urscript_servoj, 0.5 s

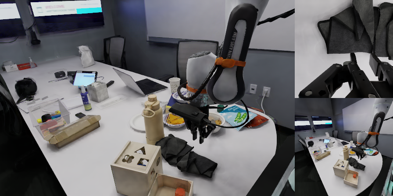R joints -18 14 13 -158 -30 172 114, 370 12 124, 0 0 -100, 100 -1 0, 29. Camera 15 527 604, 72 -56 -42, -65 -75 -10
servoj([-0.3107, 0.2522, 0.2195, -2.7615, -0.5309, 3.0007, 1.9967])
rq_move(171)

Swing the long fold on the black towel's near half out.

servoj([-0.0316, 0.4802, -0.0492, -2.6673, -0.6575, 3.1578, 2.1330])
